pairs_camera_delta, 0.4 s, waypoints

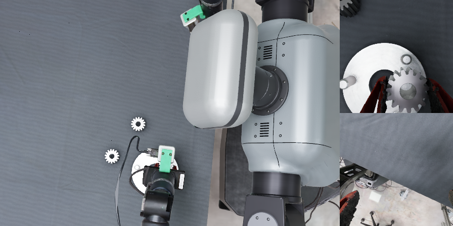R 132 -259 1246, 11 35 93, -29 -89 36, 92. L -11 154 1180, 6 -25 97, 99 13 -2, 42. Camera 1257, 0 -17 -99

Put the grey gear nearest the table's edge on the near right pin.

R: grip=-1 | L: position x=+4 y=-12 z=+5 rotation rx=+0.4 ry=+0.0 rz=+0.6 grip=-42
